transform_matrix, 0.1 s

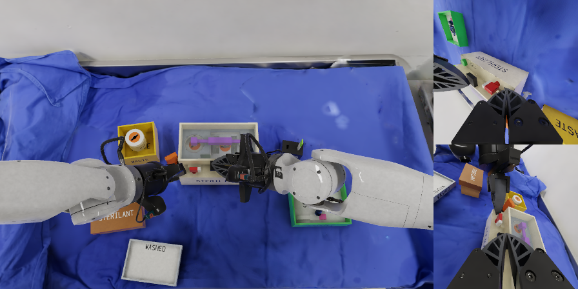R 355 15 110, 32 75 -59, 88 -1 47, 0. L 344 105 81, 37 -54 -76, -12 78 -61, 0. Camera 115 21 825, 37 0 -93, -1 -100 0
right matrix: -0.346 0.883 0.316 0.355 0.665 -0.006 0.747 0.015 0.662 0.468 -0.585 0.110; gripper: 0.000
left matrix: -0.922 -0.123 0.366 0.344 -0.317 0.783 -0.535 0.105 -0.221 -0.610 -0.761 0.081; gripper: 0.000

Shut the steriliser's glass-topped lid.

right matrix: -0.343 0.885 0.314 0.355 0.670 -0.004 0.743 0.014 0.659 0.465 -0.592 0.121
left matrix: -0.924 -0.125 0.362 0.343 -0.314 0.788 -0.530 0.107 -0.219 -0.603 -0.767 0.079
